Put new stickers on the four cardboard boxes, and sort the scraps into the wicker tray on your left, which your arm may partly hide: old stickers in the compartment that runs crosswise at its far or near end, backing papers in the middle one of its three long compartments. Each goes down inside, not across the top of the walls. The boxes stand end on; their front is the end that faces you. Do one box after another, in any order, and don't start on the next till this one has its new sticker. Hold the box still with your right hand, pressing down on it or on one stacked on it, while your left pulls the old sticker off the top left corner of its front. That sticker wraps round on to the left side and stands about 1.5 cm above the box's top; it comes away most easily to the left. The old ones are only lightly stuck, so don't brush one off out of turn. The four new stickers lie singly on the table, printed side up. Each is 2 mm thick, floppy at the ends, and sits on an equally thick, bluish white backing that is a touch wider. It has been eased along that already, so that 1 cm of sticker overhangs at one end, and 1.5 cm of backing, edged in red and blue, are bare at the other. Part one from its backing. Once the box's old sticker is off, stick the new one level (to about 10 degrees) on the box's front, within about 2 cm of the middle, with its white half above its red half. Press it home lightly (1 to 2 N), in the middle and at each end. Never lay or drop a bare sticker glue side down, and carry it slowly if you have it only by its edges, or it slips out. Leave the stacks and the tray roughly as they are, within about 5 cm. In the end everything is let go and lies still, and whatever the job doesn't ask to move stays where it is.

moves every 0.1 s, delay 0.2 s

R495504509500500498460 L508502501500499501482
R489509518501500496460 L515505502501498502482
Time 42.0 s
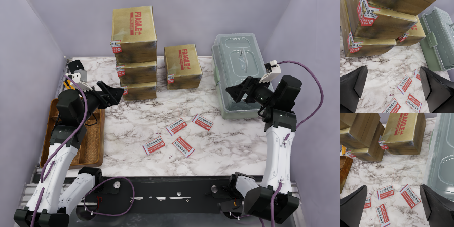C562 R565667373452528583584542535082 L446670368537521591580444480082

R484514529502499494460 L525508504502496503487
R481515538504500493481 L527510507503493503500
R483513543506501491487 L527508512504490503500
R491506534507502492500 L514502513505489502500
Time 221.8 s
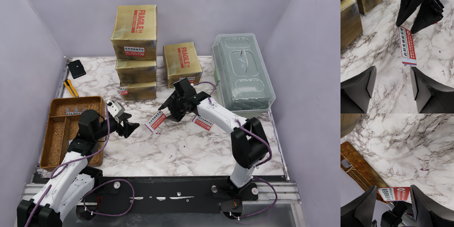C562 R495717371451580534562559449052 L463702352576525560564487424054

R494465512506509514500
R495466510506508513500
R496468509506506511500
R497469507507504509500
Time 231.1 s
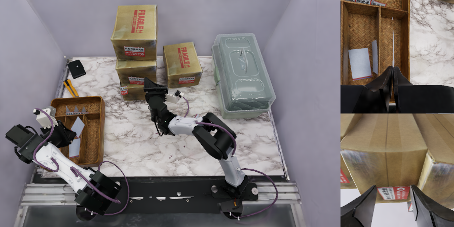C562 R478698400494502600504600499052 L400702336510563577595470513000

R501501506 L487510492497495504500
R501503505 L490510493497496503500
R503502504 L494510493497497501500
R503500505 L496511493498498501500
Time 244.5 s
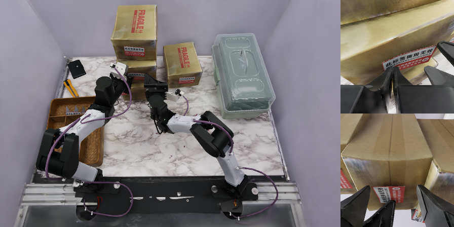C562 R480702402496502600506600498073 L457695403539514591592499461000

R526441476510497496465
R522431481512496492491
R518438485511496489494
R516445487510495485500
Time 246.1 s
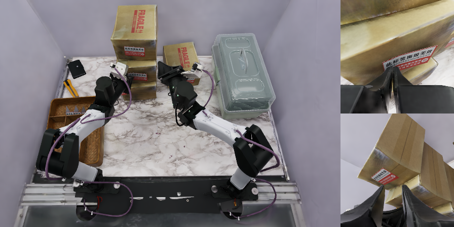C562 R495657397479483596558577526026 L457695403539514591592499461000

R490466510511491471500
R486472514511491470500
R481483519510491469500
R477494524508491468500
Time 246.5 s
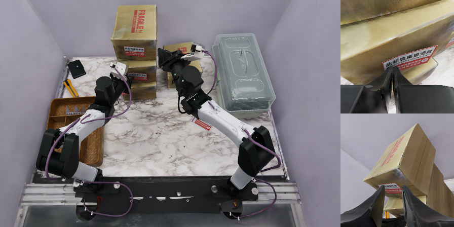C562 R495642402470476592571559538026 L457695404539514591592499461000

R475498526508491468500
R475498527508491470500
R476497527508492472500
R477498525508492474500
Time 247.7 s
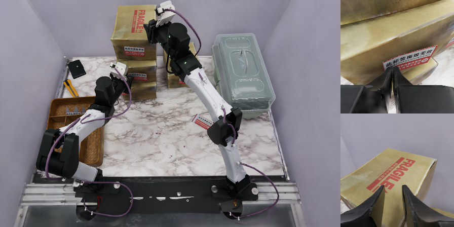C562 R478637426445485582583500556026 L457695404539514591592499461000

R497520496493498493500
R497513496495498495500
R497510495496498496500
R497507495497498497500
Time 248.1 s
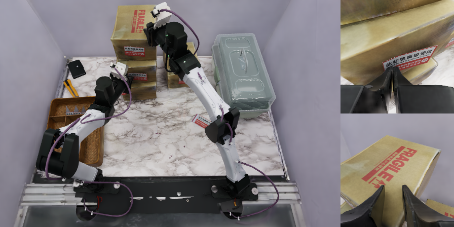C562 R478644426444497583583497556026 L457695404539514591592499461000

R496508496497498497500
R496511495496498497500
R496514495495498496500
R495516496495498496500 L500500501
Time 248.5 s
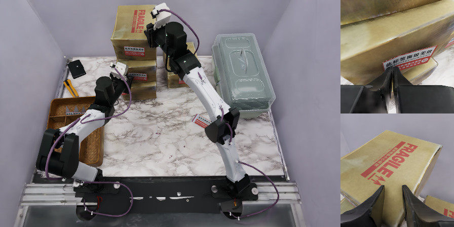C562 R478645426444498583583497556026 L457695404539514591592499461000

R495516496495498496500
R495516496495498496500
R495516496495498496500
R495516497495498496500
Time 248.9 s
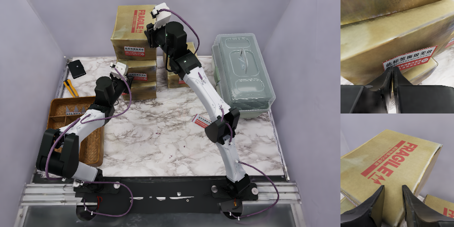C562 R478645426444499583583497556026 L457695404539514591592499461000

R495515497495498496500 L500500502
R496515498496498497500
R496514500497499497500
R496514501497499498500
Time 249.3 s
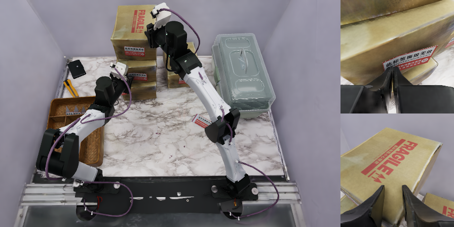C562 R478645425443501583582497557026 L457695404539514591592499461000

R497514501497499498500
R497513501497499498500
R497513501497499498500
R497513501497499498500
R497513501497499498500
R498513501497499498500
R498512501497499498500
R498511501
R499511501497500498500
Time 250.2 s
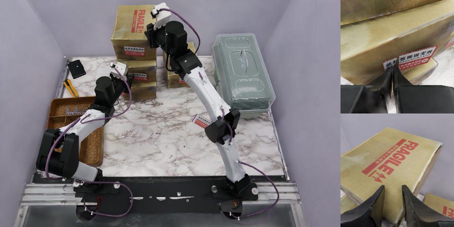C562 R478645425443500582582497557026 L457695404539514591592499461000

R499511501497500498500
R499511501497500498500
R499511501497500498500
R499510501497500498500
R499511501497500498500
R499510501498500498500
R499510501498500498500
R499511501497500498500
R499511501497500498500
R499511501497500498500 L500500503
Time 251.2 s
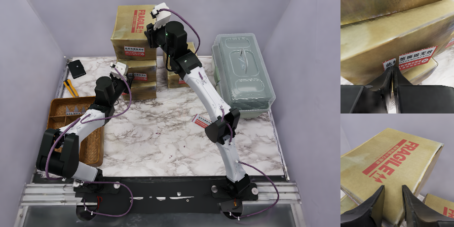C562 R478645425443500582582497557026 L457695404539514591592499461000

R499511501497500498500 L497500492
R499510501497500498500 L495500481
R499510501497501498500 L506501479
R499510501497501498500 L517501478
R499510501497500498500 L525506485
R500510501497501498500 L529515490495502501500
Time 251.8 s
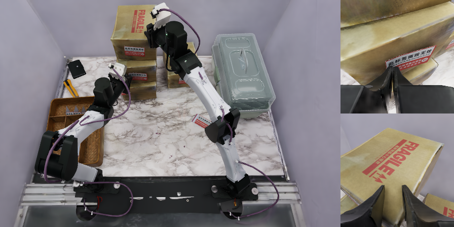C562 R478645425443500582582497557026 L455691402536509593593500463000

R499510501497501498500 L519518502494502501500
R499510501497501498500 L511517513494501501500
R500510501497501498500 L507515513494501501500
R500510501497501498500 L507512506494502501500
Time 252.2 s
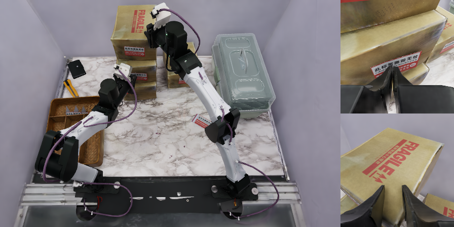C562 R478645425442500582582497557026 L462692404537509592593501463000

R499510501497500498500 L504511504495501500500
R499510501497500498500 L504511503496501500500
R499510501497501498500 L500511492496501500500
R499510501497501498500 L497510480496500500500
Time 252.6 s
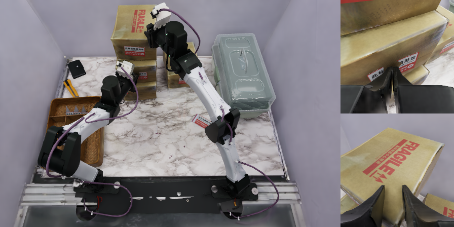C562 R478645425442500582582497557026 L463692405539511591592500461000

R499510501497501498500 L508511478496500500500
R499510501497501498500 L519511477496500500500
R500510501497501498500 L527511484496501500500
R500510501497501498500 L530514489495502500500
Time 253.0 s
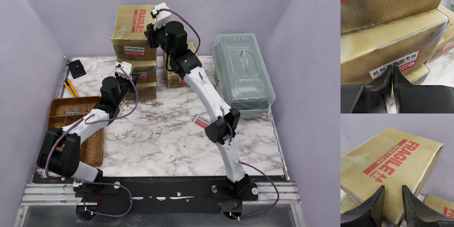C562 R478645425442500582582497558026 L463691403537510593593501463000

R500510501497501498500 L519515502494501501500
R500510501497501498500 L511515514494501501500
R500510501497501498500 L507514513494501500500
R500510501497501498500 L506515506494502500500
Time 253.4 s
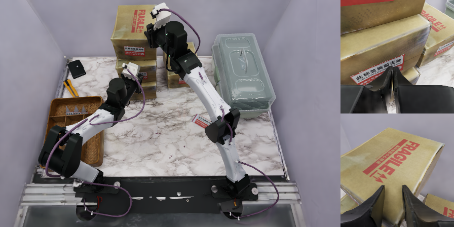C562 R478645425442500582582497558026 L469691405537509592593501463000

R500510501498501498500 L504514503495501500500
R500510501498501498500 L503513502495501500500
R500510501498501498500 L499513491495500500500
R500510501497501498500 L496513479495500500500
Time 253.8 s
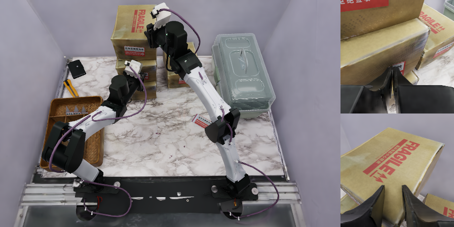C562 R478645425442500582582497558026 L471692406540510591592501460000

R500510501497501498500 L489513475495500500500
R500510501497501498500 L483513473495500500500
R500510501497501498500 L477511477495501500500
R500510501497501498500 L473511481495501500500
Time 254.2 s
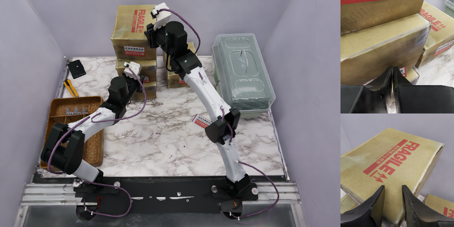C562 R478645425442500582582497558026 L468692403538510592592501462000

R500510501497501498500 L473516485494503501500
R500510501497501498500 L477519487493505501500
R500510501497501498500 L488520496493507501500
R500510501497501498500 L498521503493507501500
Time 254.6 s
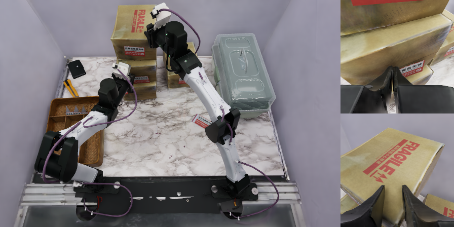C562 R478645425442500582582497558026 L456690403533508594595501467000

R500510501497501498500 L507521503493508501500
R500510501497501498500 L510519504493507501500
R500510501497501498500 L506514502494504501500
R500510501497501498500 L502510501495502501500
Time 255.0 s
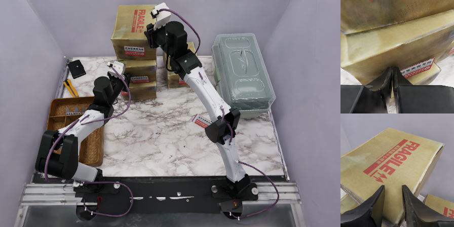C562 R478645425442500582582497558025 L456692405538510592592500462000

R500510501497501498500 L497510492496500501500
R500510501498501498500 L495510484496500501500
R500510501497501498500 L495510484496500501500
R500510501497501498500 L499510480496500501500
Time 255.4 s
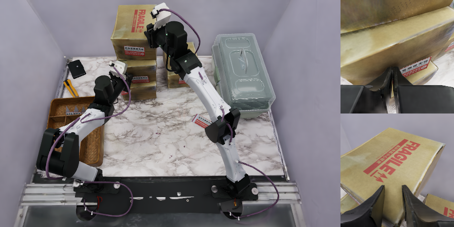C562 R478645425442500582582497558025 L456693405540511591592500460000

R500510501497501498500 L506512478496501501500
R500510501497501498500 L511516476495502501500
R500510501497501498500 L512518477494502501500
R500510501497501498500 L514518478494503501500
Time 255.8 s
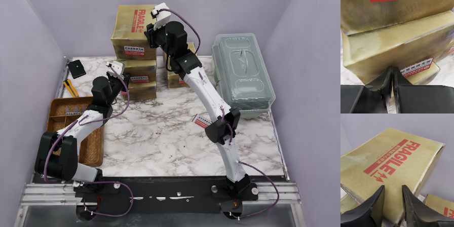C562 R478645425442500582582497558025 L454691403536509593593500464000

R500510501497501498500 L513517478494502501500
R500510501498501498500 L512518478494502501500
R500510501497501498500 L512518478494502501500
R500510502497501498500 L510518481493503501500
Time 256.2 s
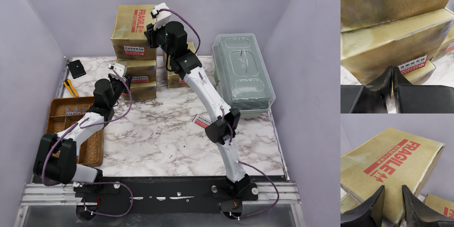C562 R478645425442500582582497558025 L457691401536508593593501464000

R500510502497501498500 L508518483493503501500
R500510502498501498500 L506519484493503501500
R500510501498501498500 L506519485493503501500
R500510502498501498500 L506519484493503501500
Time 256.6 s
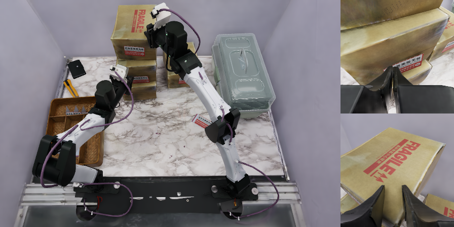C562 R478645425442500582581497558025 L458690400536508593593501464000

R500510502498501498500 L507519484493503501500
R500510502498501498500 L506517486494503501500
R500510502498501498500 L504514491495502501500
R500510502498501498500 L501510496496501500500
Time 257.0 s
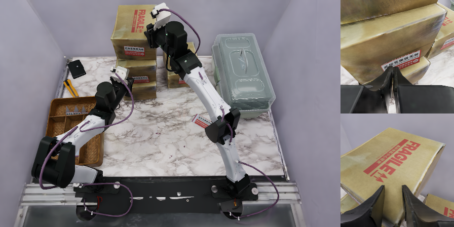C562 R478645425442500582581497558025 L459692397538510592593501462000

R500510501498501498500 L501507498
R500510501498501498500 L501503499
R500510502498501498500
R500510502497501498500
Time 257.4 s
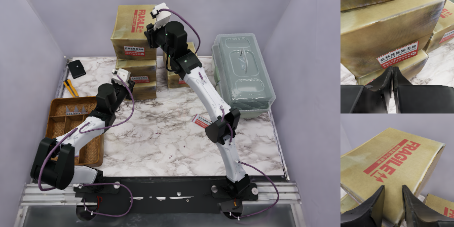C562 R478645425442500582581497558025 L459695396538514592592500462000

R500510502497501498500
R501502500500501500500
R503493497504501502500
R504484495507501505500
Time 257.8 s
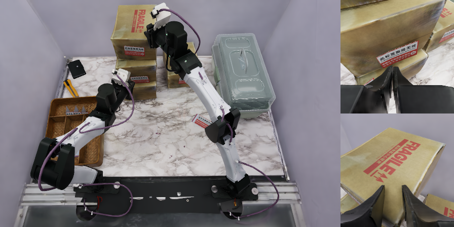C562 R478645425442500582581497558025 L459695396538514592592499462000

R505476493509501506500
R506471493510501507500
R507467492510501507500
R507463491511501507500
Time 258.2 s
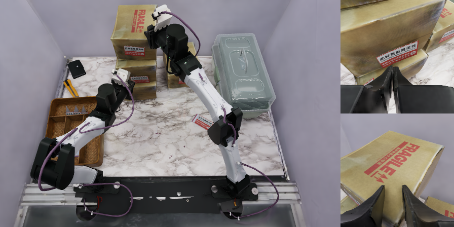C562 R478645424442495581582497558025 L459695396538514592592499462000

R507464491510500506500
R508461490510500507500
R508459490510500507500
R508457489511500507500
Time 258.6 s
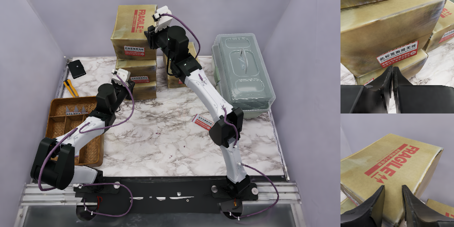C562 R478644424442492581582497558025 L459695396538514592592499462000

R509455488512500508500
R509452488512500509500
R509451488512500509500
R509452488512500508500
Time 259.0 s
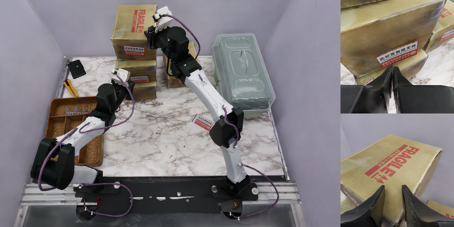C562 R478644424442490581582497558025 L459695396538514592592499462000

R509452488512500508500
R509452488512500508500
R509452488511500508500
R509452488511500508500
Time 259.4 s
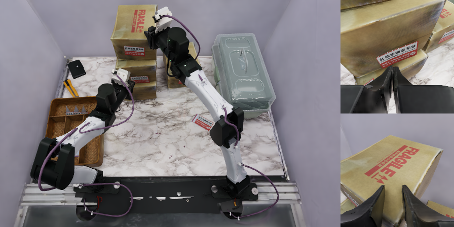C562 R478644424442490581582496558025 L459695396538514592592499462000

R509453488511501508500
R509454488511501508500
R509455489511501508500
R508455491511501508500
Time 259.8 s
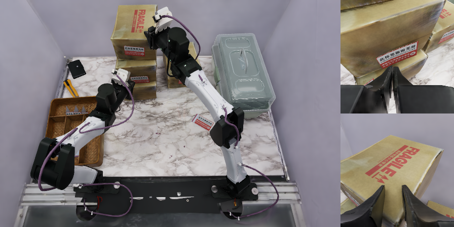C562 R478644424442490581581496558025 L459695396538514592592499462000

R507457492511501508500
R506463494509501507500
R504472496508501506500
R502481499505501504500
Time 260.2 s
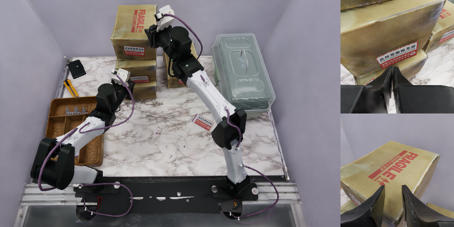C562 R480638422442485580582496558025 L459695396538514592592499462000

R501489500503500502500
R501494500
hold
R499507503
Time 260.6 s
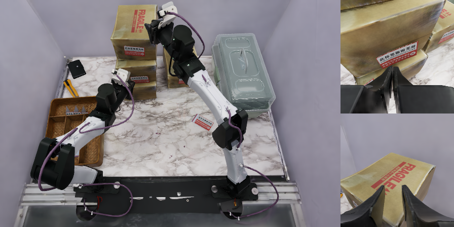C562 R480631421443478579582496557025 L459695396538514592592499462000

R499508503
R498507502
R498507503
R499507502
R499507502
R498510503
R498510503
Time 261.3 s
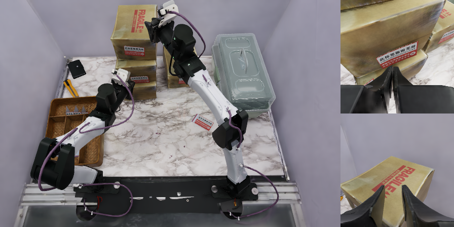C562 R481630420443477579582496557025 L459695396538514592592499462000

R498509503
R499508503
R499506503
R499506503
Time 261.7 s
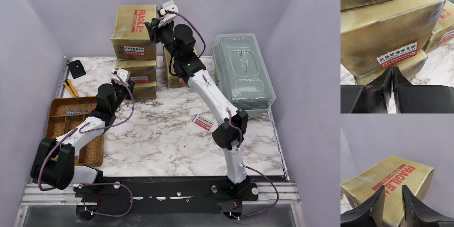C562 R481631420443478579582496558025 L459695396538514592592499462000

R498506502
R501506497499499499494
R504507492499498499494
R512509480498495497500
R520500465499492497500
R527481451502489499500
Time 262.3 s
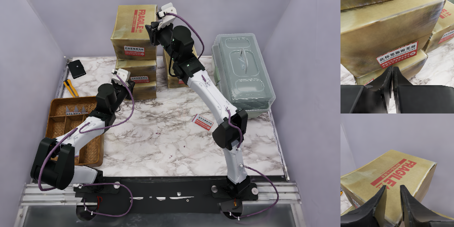C562 R479641421441486580581496559020 L459695396538514592592499462000

R533472447503488500500
R527476457504490501500
R521492461502489499500
R516508464500487497500
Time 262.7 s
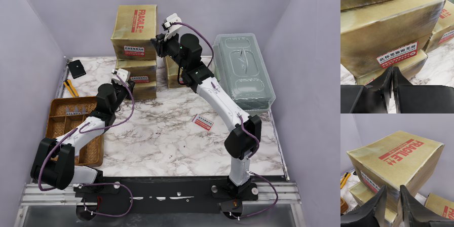C562 R487640408434491574575495566020 L459695396538514592592499462000

R515518465498486496500
R514521467499486496500
R512520468500485496500
R509521469500485496500
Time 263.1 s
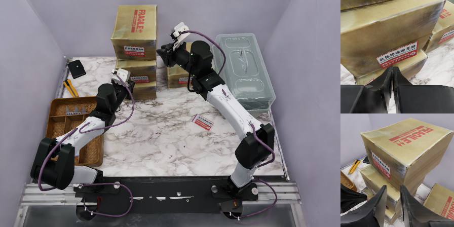C562 R491649400425499567567496575020 L459695396538514592592499462000

R504523474501485496500
R502527479502485496500
R500528482502486497500
R498530487502486497500
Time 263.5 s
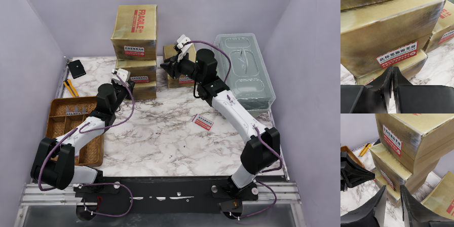C562 R493661393417507556556498583020 L459695396538514592592499462000

R495530492503487497500
R493532496503488497500
R490541501501489497500
R490549504499489496500
